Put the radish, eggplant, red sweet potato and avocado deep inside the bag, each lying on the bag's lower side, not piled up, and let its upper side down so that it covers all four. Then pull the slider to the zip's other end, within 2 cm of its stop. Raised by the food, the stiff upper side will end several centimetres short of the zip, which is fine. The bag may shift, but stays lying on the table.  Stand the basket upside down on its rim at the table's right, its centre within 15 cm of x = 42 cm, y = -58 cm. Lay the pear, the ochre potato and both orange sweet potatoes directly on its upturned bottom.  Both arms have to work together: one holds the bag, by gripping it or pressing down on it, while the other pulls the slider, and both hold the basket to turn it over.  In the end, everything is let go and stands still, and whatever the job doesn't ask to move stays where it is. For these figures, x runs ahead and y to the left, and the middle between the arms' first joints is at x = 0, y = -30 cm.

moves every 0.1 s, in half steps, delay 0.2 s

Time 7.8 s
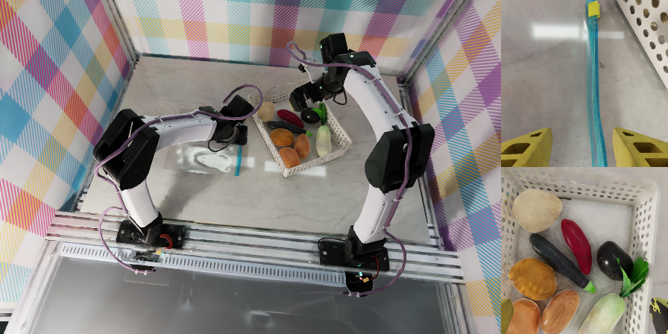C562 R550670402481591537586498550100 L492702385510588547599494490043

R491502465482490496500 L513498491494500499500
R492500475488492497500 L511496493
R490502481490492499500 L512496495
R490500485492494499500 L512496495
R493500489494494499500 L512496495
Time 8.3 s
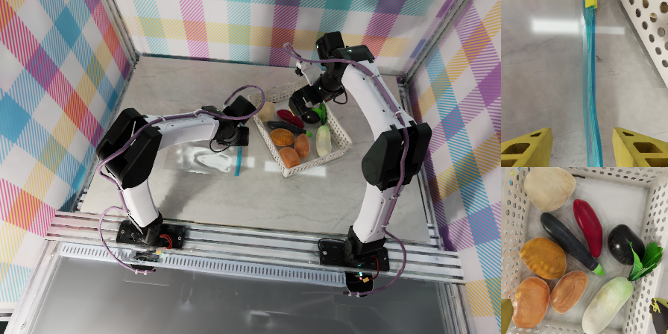C562 R549670398482594530585499553100 L493702385509588546599494491043

R491500491494494501500 L512496495
R491500491494494501500 L512496495
R491500491494496501500 L510496495
R491500491494496501500 L506498495
R491500491494496501500
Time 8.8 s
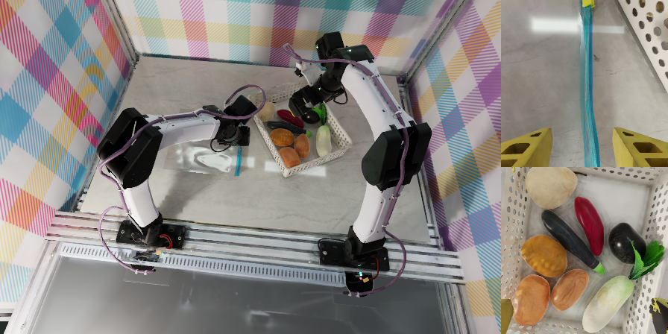C562 R549670397482594530584499554100 L494702384510589545599494491043

R491500491494496501500
R491500491494496501500
R491500491494496501500
R493500491494496501500
R495500492
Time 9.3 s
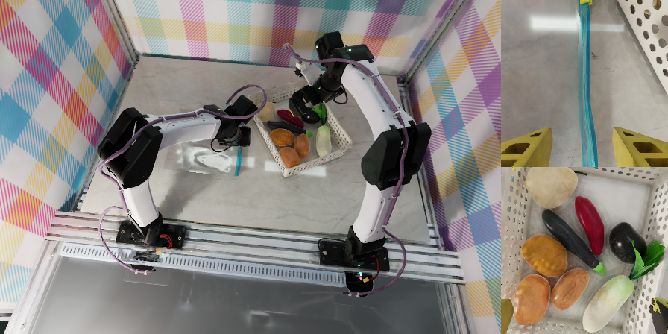C562 R549670397482594529584500554100 L494702384510589544599494491043

R497500494
hold
hold
hold
hold
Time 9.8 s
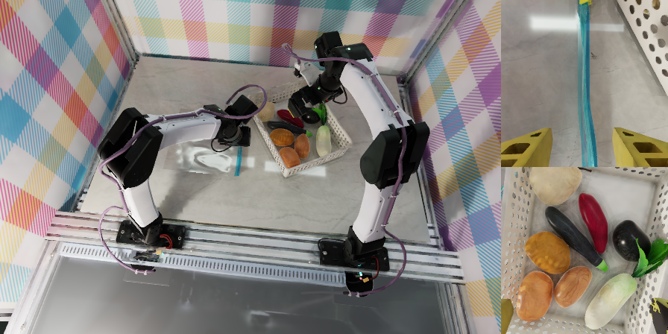C562 R549670396482595527583501555100 L494702384510589544599494491043

L505500514
L510498525
L514498537
L510500543
L504502538
L495504535
L490502525
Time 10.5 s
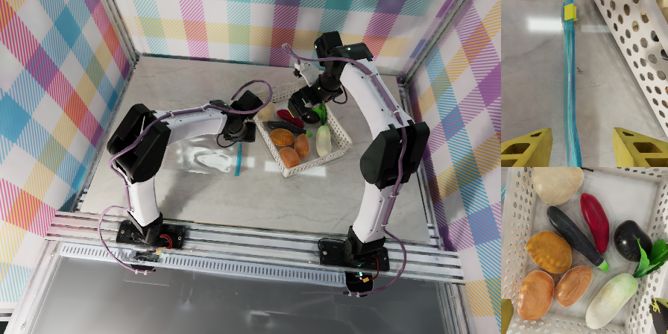C562 R548670396481595527583501555100 L499701389511589544599492491043

L490502521
L490502517
L487502515
L487502511
L487502511
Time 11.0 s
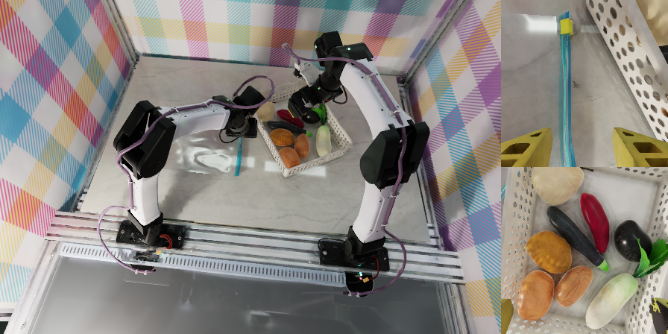C562 R548670396481595526583501555100 L500701392511589544599492491043

L487502509
L487502509
L487502509
L487502509
L487502509
L489502509
L492502505
hold
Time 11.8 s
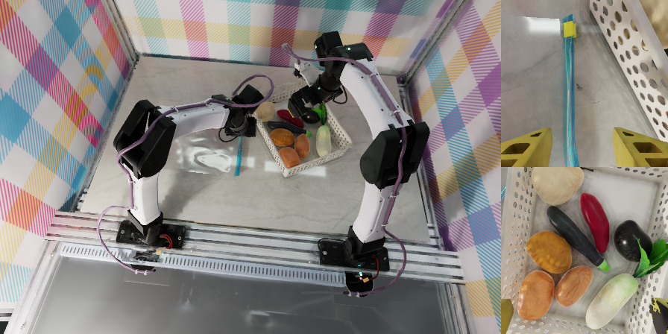C562 R548670396481595526583501555100 L498701393510589544599493491043

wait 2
L498508500
L496514498
L494518499
L494522497
L494524497
L491530495
L491530495
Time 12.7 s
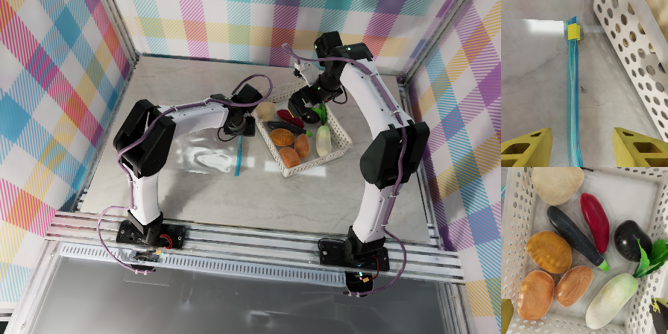C562 R548670396481595526583501555100 L498702393510589544599493490043

L492532497
L492532497
L494528499
L494528497
L494528497
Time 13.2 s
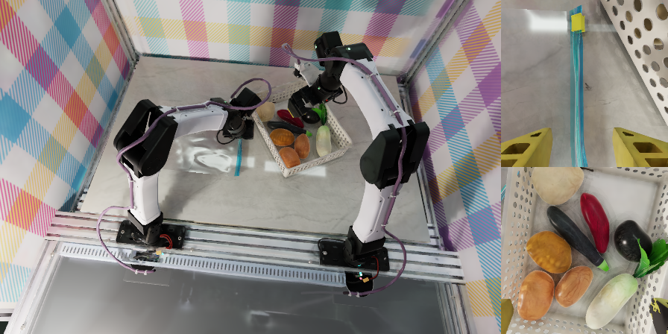C562 R548670396481595526583501555100 L497706393510590543599494490043

L494530497
L492530497
L494526497
L496526496
L496528498
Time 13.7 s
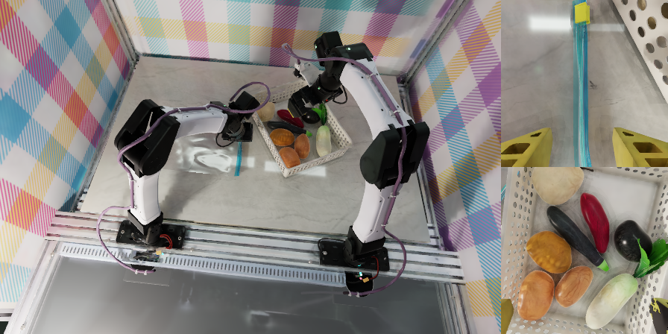C562 R548670396481595526583501555100 L496709392510590543599494490043

L496532498
L496534496
L496532496
L498530496
L498530498
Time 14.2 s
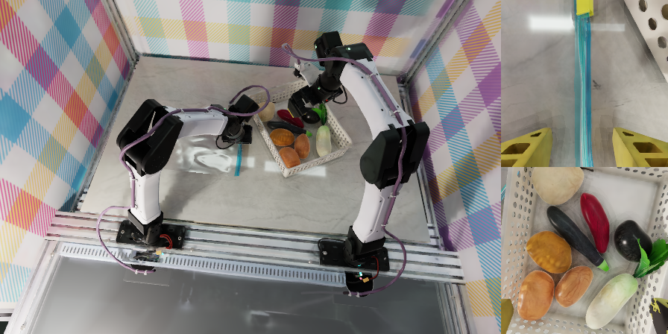C562 R548670396481595526583501555100 L496712392510590543599494490043

L498530496
L496532496
L495534494
L493540493
L500500500500500500500
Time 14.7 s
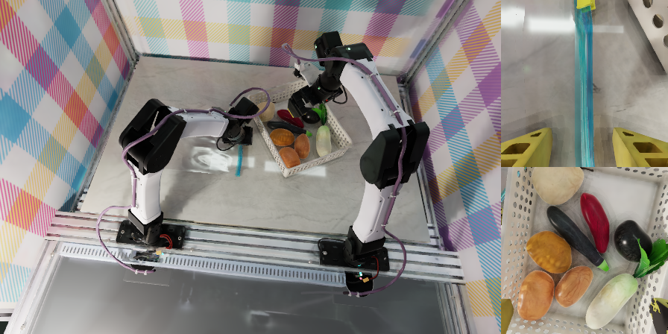C562 R548670396481595526583501555100 L497714393511589545599493490043

L500500500500500500500
hold
hold
R500500500500500500481 L498502498498500500460
R500500500500500500481 L498502498500500500460
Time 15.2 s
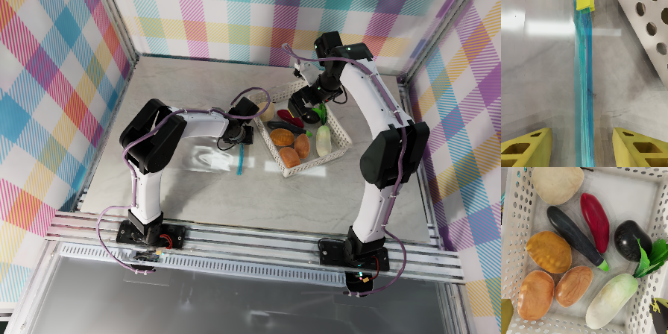C562 R548670396481595526583501555100 L497714394512588546599492490043

R500500500500500500490 L498502498500500500481
hold
hold
hold
hold
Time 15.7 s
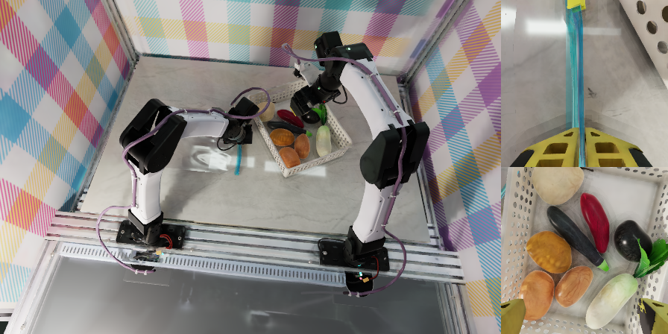C562 R548670396481595526583501555082 L497714394512588546599492490003

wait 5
R496518520500490502500 L498492498500500496498
R490534539500482502500 L498480498499500492498
R486564564499468506500 L495458492498498484498
R484584582499460508500 L494434484497498474498
R488582582503458510500 L489402467496496462498
R493570575507462511500 L489374453498492454498
R495546557509468511500 L484366439497490448498
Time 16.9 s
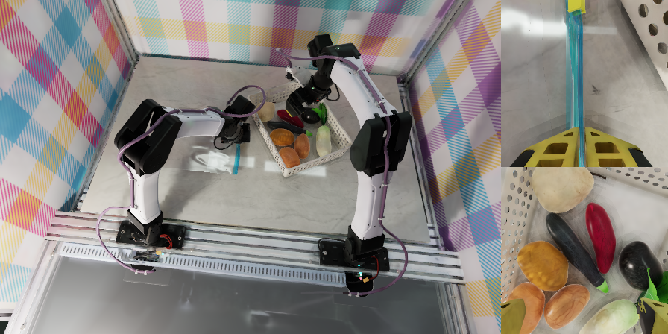C562 R545683406476595518572505569082 L495709393519588544598484490003

R495530549511474513500 L479374430495490448498
R498520538511480511500 L469386429493490446498
R501518530509484509500 L463392429491490447498
R503514526507490507500 L454392444491492445498
R502510524507492507500 L449392455492496442498
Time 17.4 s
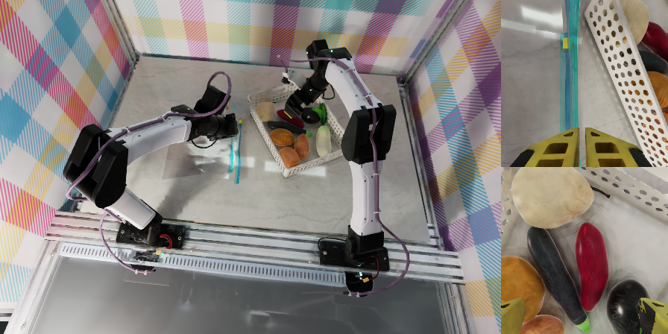C562 R544692413469594515561507579082 L489685382541578547589455496003

R504506520505496506500 L443398469492500440498
R506504516505498506500 L443406471492506440498
R507502513 L443414473494510438498
R507504511 L445418469496514438498
R507504511 L455430466497516444498
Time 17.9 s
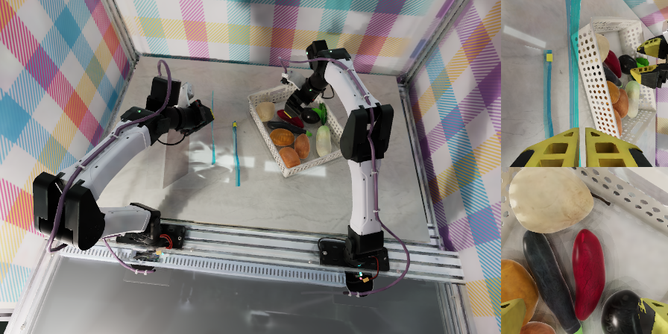C562 R543693414467593515558507581081 L472667382560561552569428505003

R507504511 L464436465499520450498
R507504511 L482448464502522458498
R507504511 L489456467505520465498
R507504509 L499464470503518472498
R505504506 L503472472504516478498
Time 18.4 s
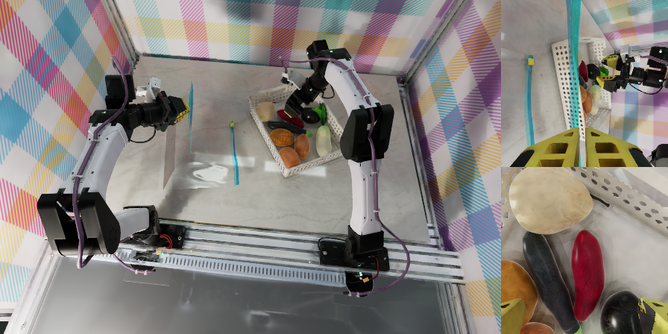C562 R543692415466593516558507581081 L460658381574543551547412506003

R500506502 L506478475502514484498
R500506502 L508482477503512486498
R500506502 L510486481503512490498
R500506500 L510488483501510492498
R502506502 L511490485501508494498
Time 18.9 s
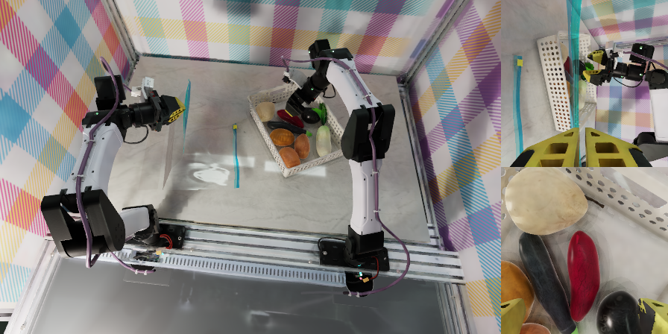C562 R544692416466592517558507581081 L458655380579536549539408504003

R502506502 L509492485501508494498
R502506500 L509492485501508494498
R502506500 L509492485501508494498
R502506500 L509492487501506494498
R502506500 L509492487499506494498
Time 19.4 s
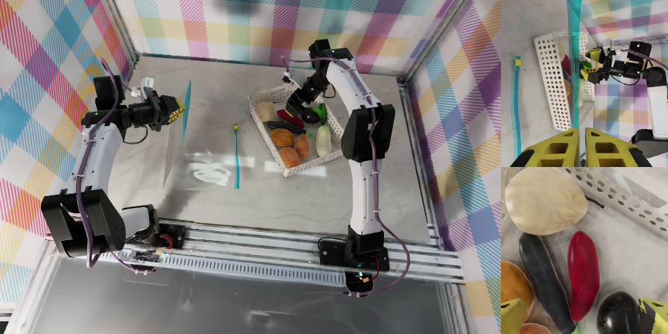C562 R544692416465592517558507581081 L458655380580535549539408503003

R502506500 L509492487500506496498
R502506500 L509492487502506496498
R502506500 L509492487502506496498
R502506500 L509490487502506496498
R502508500 L509490487502506496498
R502506500 L509492487502506496498
R502506500 L509492487502506496498
R502506500 L509492487502506496498
R502506500 L509490487502506496498
R502506500 L509492487502506496498
R502506500 L509492487502506496498
R502506500 L507492489500506496498
R500506500 L507492489500506496498
R500506500 L507492489502506496498
R500506500 L507492489502504496498
R500504498 L507490491502504496498
L507492491
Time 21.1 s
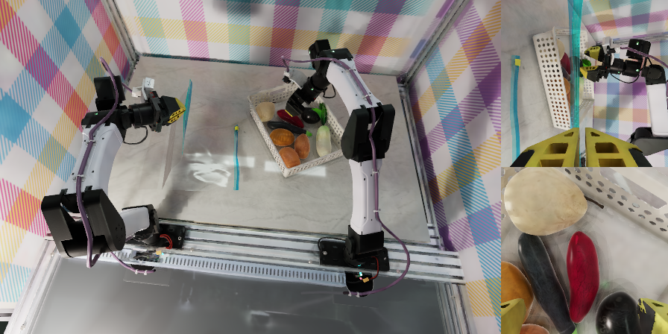C562 R544693416465592517558507581081 L459655379580535548538408503003

L507490491
R502504498 L507490491
R502504498 L505490491
R495520494507500489488 L505490491
R491536491514500479488 L507490491
R491542489523500468494 L507490491
R484512502537500464500 L507490491
R484490520539500470500 L507490491
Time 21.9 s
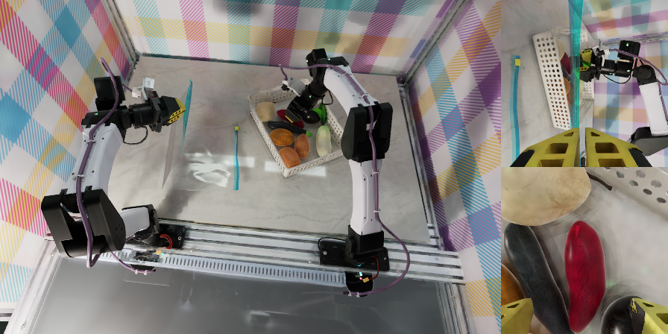C562 R544705413471594514557505582070 L459655379581535548538408503003

R493496527532504479500 L507490491
R495510529523506484500 L505492491
R496510520517506488500 L505492493
R496518520513506489500 L503494494
R498526516509506489500 L504494496
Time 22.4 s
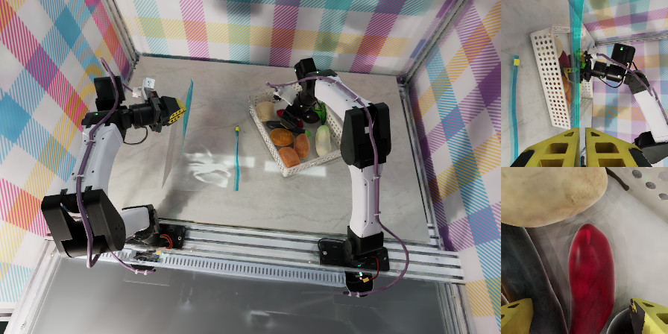C562 R541705414479594527554489583070 L459655379581534547537407503003

R495534511507506489500 L502494496
R494542503501506490500 L502494496
R494548497497504490500 L502494496
R491552491493504491500 L502494496
R493554487491504491500 L502494496
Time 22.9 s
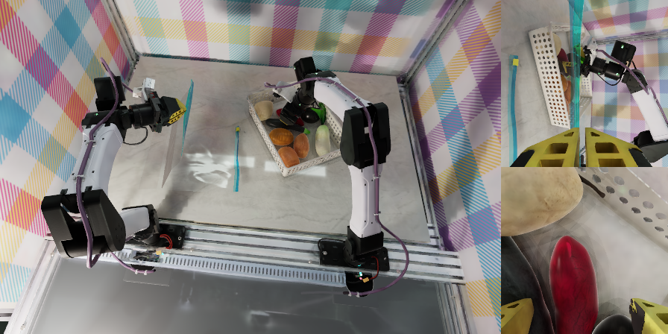C562 R542705419480592535555481581070 L459655378582534547537407503003

R492552481489504491500 L502494496
R492548475487502491500 L502496498
R493548473487502491500
R493548473487502491500
R491548473487502491500
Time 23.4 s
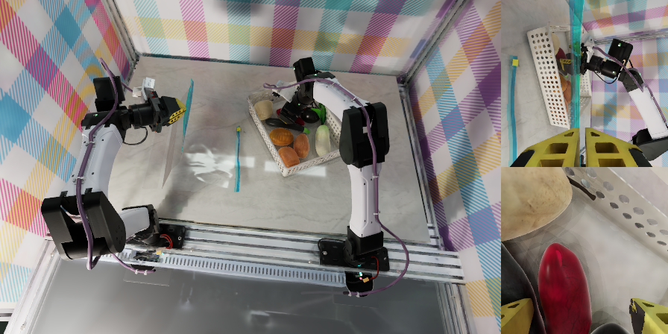C562 R542705421481591537556479580070 L459654378582533547537407502003

R491548473487502491500
R493548473487502491500
R493548473487502491500
R491548473487502491500
R491548473487502491500
R494530476482500496484
R496512480476500502484
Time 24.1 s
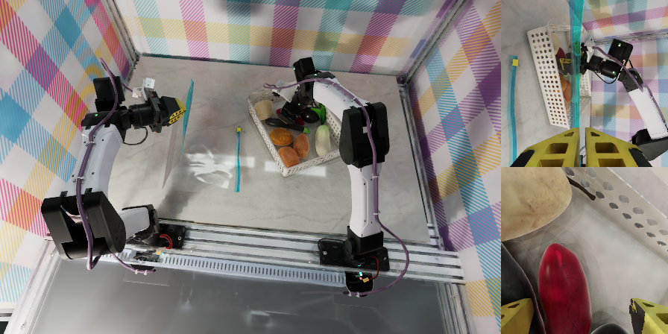C562 R542705421481591537556479580070 L459654378582533547537407502003

R500494484469498509491
R504478483465496515500
R510472483464494522500
R516474478462492524500
R513486471458488526500
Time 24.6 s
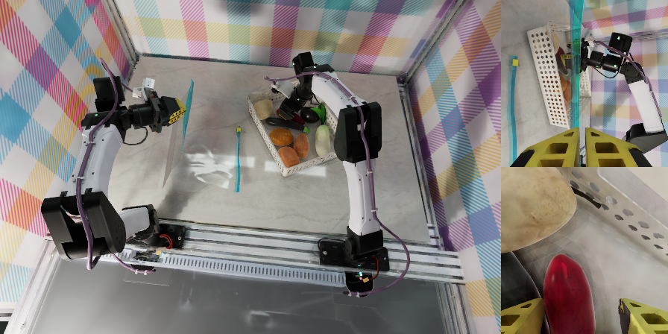C562 R540704424473593527555492583054 L459654378582533547537407502003

R506496459459488528500
R499504448464490520500
R496506438467492511500
R493498448476494504500
R493492465486496503500
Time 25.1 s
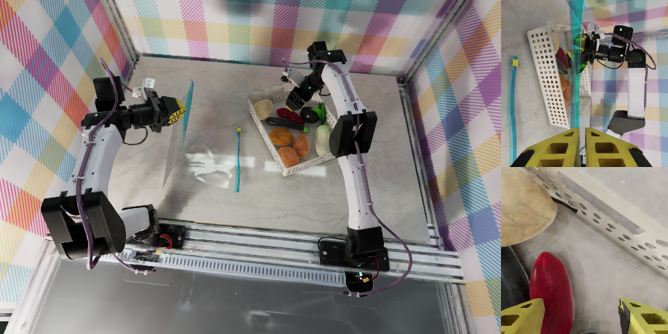C562 R543703425459590513552511585054 L459654378582533547537407502003

R493494471488496501500
R494498476490498501500
R496498478492498501500
R494498480492498501500
R494500480492498499500
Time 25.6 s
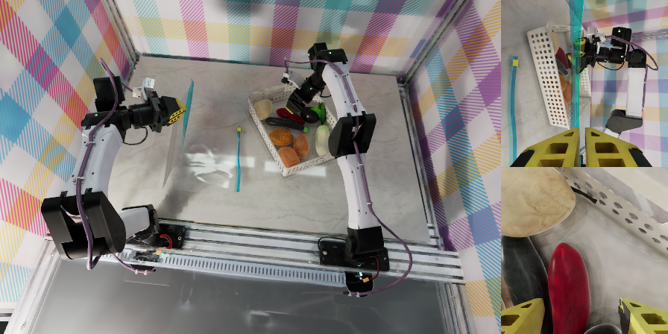C562 R543702423458590510551515585054 L459654378582533547537407502003

R494500480492498499500
R496500482492498499500
R496498482492498499500
R496498482494498499500
R496498482492498499500
R496500482492498499500
R496500484494498499500
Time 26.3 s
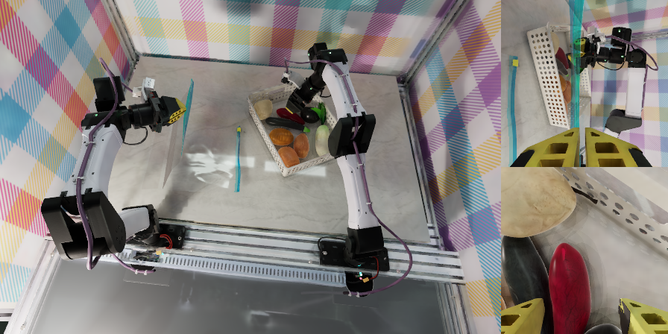C562 R543702423458590509551515585054 L459654378582533547537407502003

R496500482492498499500
R496498482494498499500
R496498482494498499500
R496498484494498499500
R496498484494498499500
R496498484494500499500
R499500486494500499500
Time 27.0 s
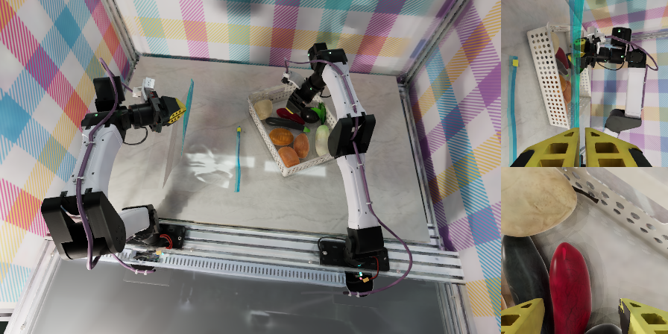C562 R543702422458590509551515585054 L459654378582533547537407502003

R499502488
R499502490
R499502492
R499502494
R497502494
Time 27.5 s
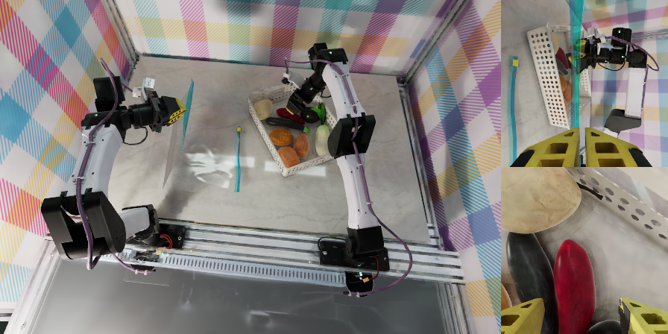C562 R543701422458590508551516585054 L459654378582533547537407502003

R495504494498500496500
R495506492502502498500
R493508491507506493500
R489512489513508491500
R487500493523510488500
R486470519539512488500
R489480535539516486500
R492488539533514489500
R489492533527512489500
